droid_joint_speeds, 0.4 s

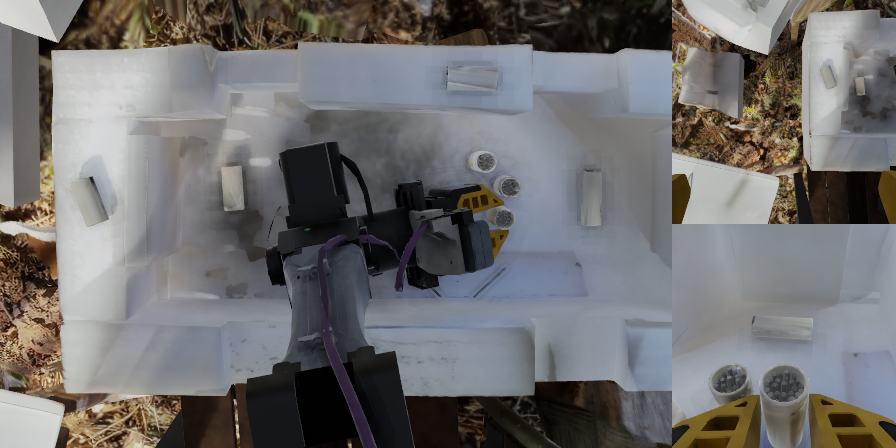R joints 11 139 67 -23 76 95, 365 -238 39, 17 -95 -25, -98 -18 0, 20. L joints 14 77 98 -83 5 12, 275 200 389, 48 2 -88, 1 -100 -1, 93. Camera 442 -113 869, -10 3 -99, 0 -100 -3

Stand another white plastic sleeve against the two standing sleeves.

[0.00, 0.04, 0.00, 0.00, 0.00, 0.03, 0.65, 0.00, 0.00, 0.00, 0.00, 0.00, 0.00, 0.00]
